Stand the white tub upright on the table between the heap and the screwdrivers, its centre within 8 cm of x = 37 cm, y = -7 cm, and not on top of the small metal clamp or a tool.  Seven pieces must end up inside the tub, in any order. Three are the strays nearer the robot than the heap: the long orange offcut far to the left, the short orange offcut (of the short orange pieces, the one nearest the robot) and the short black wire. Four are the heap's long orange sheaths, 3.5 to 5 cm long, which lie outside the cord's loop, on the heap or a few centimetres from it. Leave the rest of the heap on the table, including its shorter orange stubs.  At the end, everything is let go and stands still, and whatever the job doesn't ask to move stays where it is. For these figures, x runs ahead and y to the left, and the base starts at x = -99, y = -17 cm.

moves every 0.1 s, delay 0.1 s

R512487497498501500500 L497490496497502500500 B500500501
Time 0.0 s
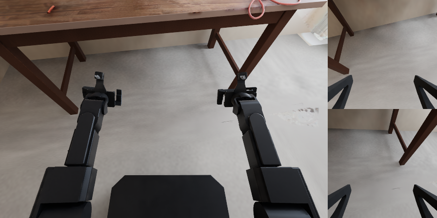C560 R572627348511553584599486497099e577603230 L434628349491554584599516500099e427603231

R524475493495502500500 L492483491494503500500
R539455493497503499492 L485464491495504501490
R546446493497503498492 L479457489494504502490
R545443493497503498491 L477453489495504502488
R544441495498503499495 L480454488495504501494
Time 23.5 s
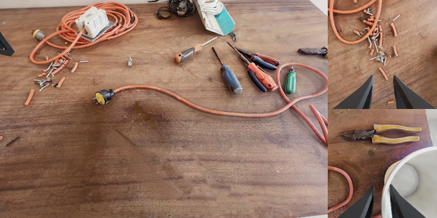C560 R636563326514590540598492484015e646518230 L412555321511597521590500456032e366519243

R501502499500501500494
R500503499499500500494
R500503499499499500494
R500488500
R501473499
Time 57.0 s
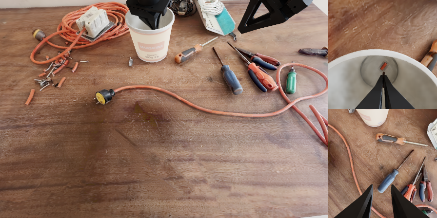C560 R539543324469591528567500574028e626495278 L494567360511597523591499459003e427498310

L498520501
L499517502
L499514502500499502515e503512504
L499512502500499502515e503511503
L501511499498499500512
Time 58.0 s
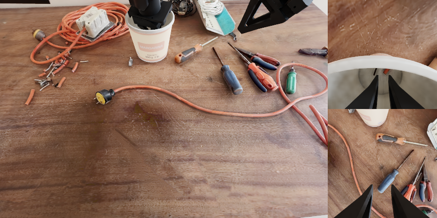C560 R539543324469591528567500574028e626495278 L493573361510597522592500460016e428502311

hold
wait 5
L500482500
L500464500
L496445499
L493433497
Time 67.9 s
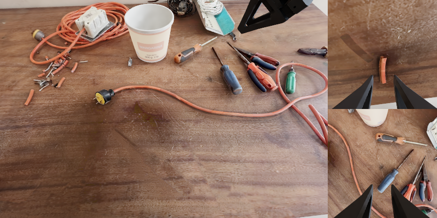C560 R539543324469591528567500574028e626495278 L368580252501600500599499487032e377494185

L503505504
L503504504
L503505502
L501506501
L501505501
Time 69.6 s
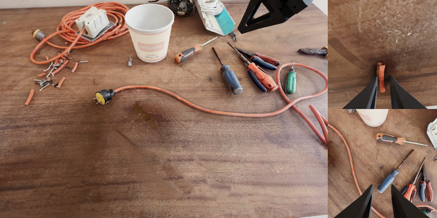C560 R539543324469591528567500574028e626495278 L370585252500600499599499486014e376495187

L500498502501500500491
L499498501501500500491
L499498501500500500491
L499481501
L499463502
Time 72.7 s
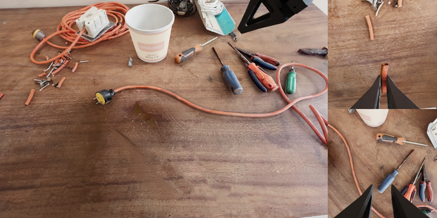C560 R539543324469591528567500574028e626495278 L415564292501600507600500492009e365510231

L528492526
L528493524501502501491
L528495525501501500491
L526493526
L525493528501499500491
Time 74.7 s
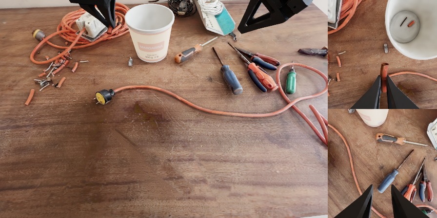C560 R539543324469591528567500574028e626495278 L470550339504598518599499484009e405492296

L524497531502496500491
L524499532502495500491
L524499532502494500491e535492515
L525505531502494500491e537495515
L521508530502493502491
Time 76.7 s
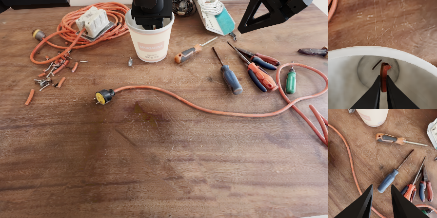C560 R539543324469591528567500574028e626495278 L493572360501597523600500495009e432506313

L499506504501499501514
L499504504501499501509e501507501
L499503503500499500507e501506501
L501504501
L499503502
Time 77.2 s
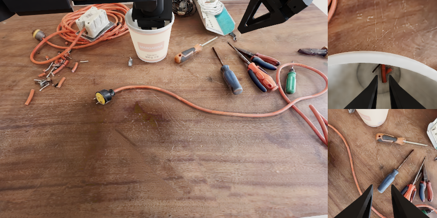C560 R539543324469591528567500574028e626495278 L493573361501597525600500495018e432508313

L499502503
L499502502
hold
hold
hold
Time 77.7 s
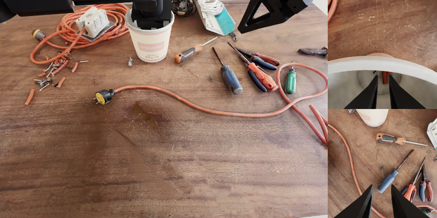C560 R539543324469591528567500574028e626495278 L492574361501597524600500496018e432507313

hold
L501483500
L500467500
L497446501502501501500
L494434501503502501500
L483449495502503501500
L472469487500503501500
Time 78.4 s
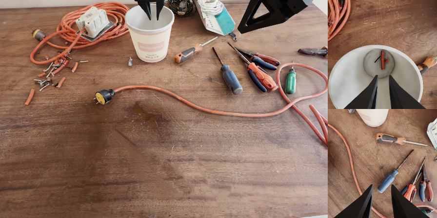C560 R539543324469591528567500574028e626495278 L492556361502597522600499495018e431497311

L463487481
L464495479499501502500
L468497477498502502500
L467498477498502502500
L466501477
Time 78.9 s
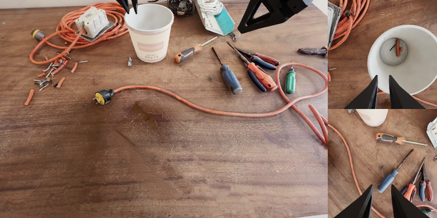C560 R539543324469591528567500574028e626495278 L478551353503598519600499494018e417492304

L466503477498500502500
L467505477498499502500e474491480
L468506478498499502500e475492480
L466505479499499503505
L467508479499499502505
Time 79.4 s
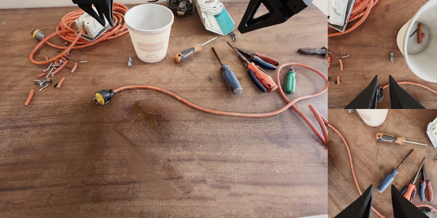C560 R539543324469591528567500574028e626495278 L463554344502599514600499497018e404491295

L468511479499498502500
L468512479498498502500
L469513478498498502500
L468513478498498502500
L469514477
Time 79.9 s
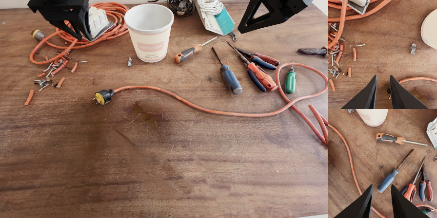C560 R539543324469591528567500574028e626495278 L449558336501599512600499502021e392493286

L468515477497499501500
L468516476496499501500
L468517476497499501500
L470517475497500501505
L470517475496500501505
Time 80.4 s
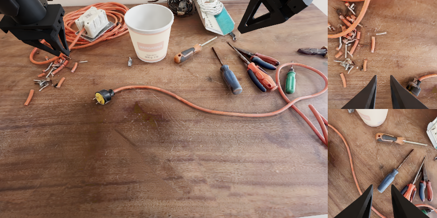C560 R539543324469591528567500574028e626495278 L434564328501600509600499504022e382496275

L470517475496499501500
L470516476496499501500
L470516475496499501500
L470516475497499501500
L482511481
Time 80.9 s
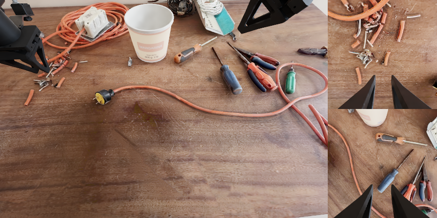C560 R539543324469591528567500574028e626495278 L420571320500600505600500506025e374500263

L484510483497500501500
L486510484497502501500
L482511482
L486508486
L490507489498499501505
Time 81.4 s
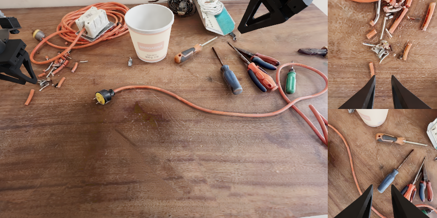C560 R539543324469591528567500574028e626495278 L412574314500600503600500506025e371502255

L491507489498500501505
L489507488
L489507488
L491507490
L492507490498500500500
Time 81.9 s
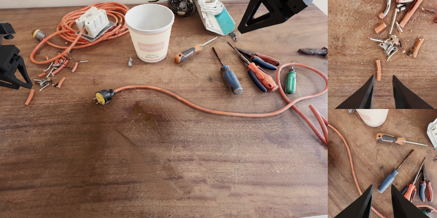C560 R539543324469591528567500574028e626495278 L409576312500600502600500506029e369503251

L491507490
L490506491498498501500
L491505493498498501500
L494504495
L494504495
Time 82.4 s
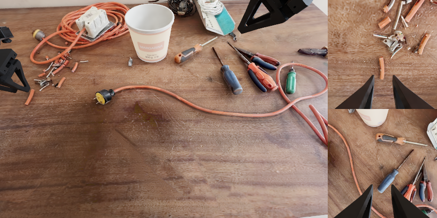C560 R539543324469591528567500574028e626495278 L407577310501600501600499506029e368503249

L495504495
L495504495
L495504495
L496503496
L498501498
hold
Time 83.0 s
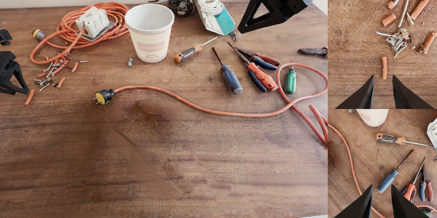C560 R539543324469591528567500574028e626495278 L406578309500600500600500507029e368504248

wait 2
L501503501
L502505502
L502504501
L503504503
L504505505500499500500
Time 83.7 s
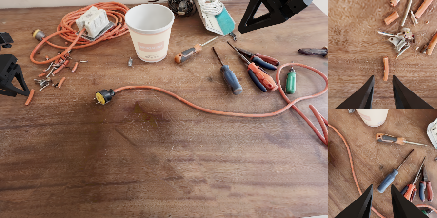C560 R539543324469591528567500574028e626495278 L406579309500600500600500507029e368504249

L505504503
L506504503
L505505504
L505504503
L504504502
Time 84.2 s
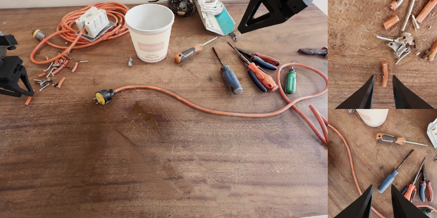C560 R539543324469591528567500574028e626495278 L406582310499600500600501508029e369504251

L504506502
L504506501
L504505501
L504505501
L504506501
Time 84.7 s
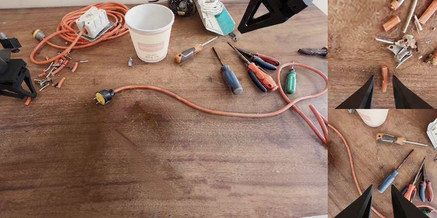C560 R539543324469591528567500574028e626495278 L406584310499600501600501509029e369505252

L504506501e501506505
L500500500500500500500
L500500500
hold
hold
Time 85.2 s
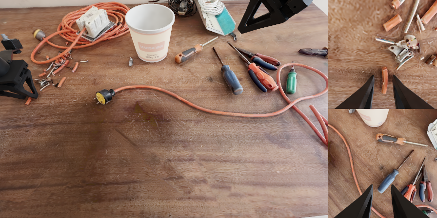C560 R539543324469591528567500574028e626495278 L407585311499600500600500509029e369506252

L501500501500500500471
L500500500500500500470
L501500500500500500483
L500500500500500500494
L500500501500500500494
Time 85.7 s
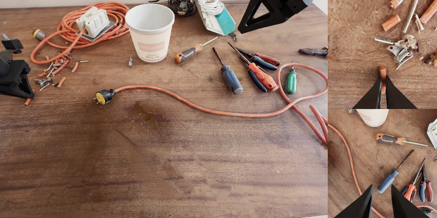C560 R539543324469591528567500574028e626495278 L407585311500600500600500508007e369506252

L500500500500500500494
L500482500
L500465501
L502468505504500499494
L505481508506501499494
L506493502
L506494501
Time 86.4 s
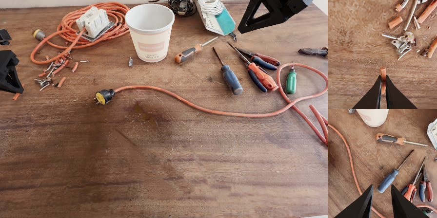C560 R539543324469591528567500574028e626495278 L405578310499600499599501510007e368505249

L505494501
L506494501
L504494502
L503495502
L501496502
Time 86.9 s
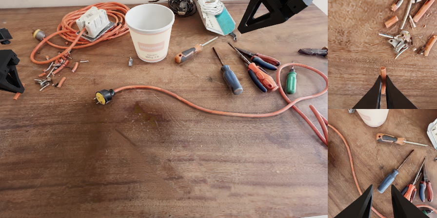C560 R539543324469591528567500574028e626495278 L406577310499600500600501509007e368504249

L501498500
hold
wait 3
L510495507
L521490513501501500494
L531486519502503500494
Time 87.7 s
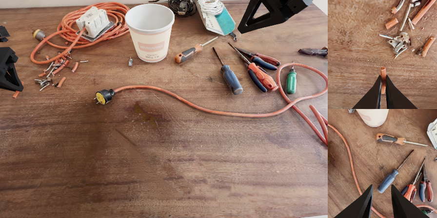C560 R539543324469591528567500574028e626495278 L407576311499600501599501511007e369504251

L534485520503504500494
L532486519503504500494
L532487517502503500494
L532487518502503501494
L532486518502503501494
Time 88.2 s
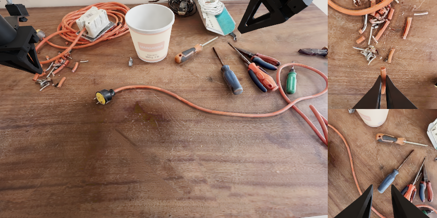C560 R539543324469591528567500574028e626495278 L421569320499600505600501509007e375500264

L532486518502503500494
L530486519502502500494e520486527
L530487520502502500494e522485527
L526486523503501501494
L525490520501501501494
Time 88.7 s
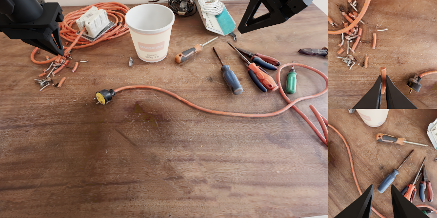C560 R539543324469591528567500574028e626495278 L437562328499600509600500504007e384495276

L526488521502501500494
L529486522502502500494
L529486522502502500494
L528486523502502500494
L528486522502502500494
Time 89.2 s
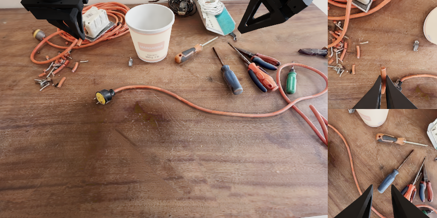C560 R539543324469591528567500574028e626495278 L450556336499599513600501499007e394491287

L528487522502502500494
L530488522502502499494
L530491522502501499494
L530492522502500499494e530491517
L530495522502500500494e532492518
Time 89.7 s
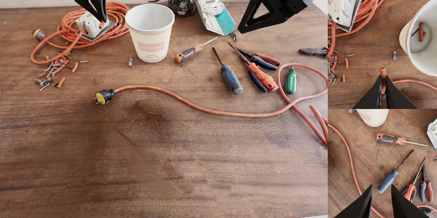C560 R539543324469591528567500574028e626495278 L465550344501599517600500494007e405488295

L528494524503500501494
L528499524
L528502524502498501494
L530504524502498500494
L531508522501498500494
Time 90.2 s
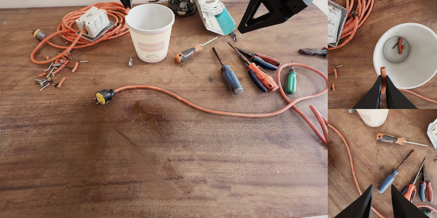C560 R539543324469591528567500574028e626495278 L479547354501598521600501493007e420486303

L527519520501497500494
L525525519501496500494
L517534512499496500494
L510539509499496500494
L504538505499497500494
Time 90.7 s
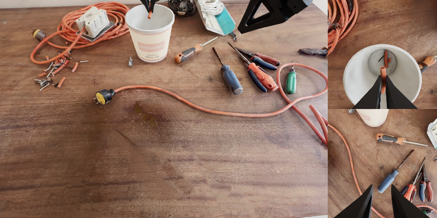C560 R539543324469591528567500574028e626495278 L491555361500597525600501496007e432491309

L502534502
L502527501
L503522501
L502520501
L502518501
